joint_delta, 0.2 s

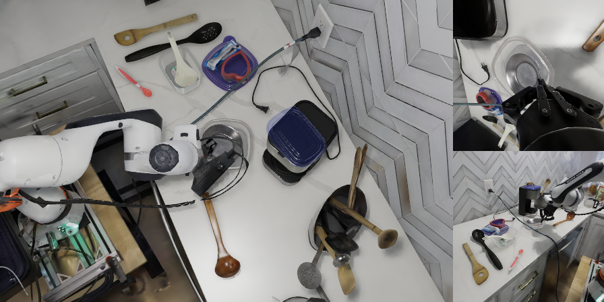R joints 22 -15 -43 -148 13 156 -134, 489 -157 58, 38 11 -92, -91 -15 -40, 3. Camera 322 -525 1366, 16 25 -95, 84 -54 0

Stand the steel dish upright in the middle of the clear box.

R520512487493524553478497
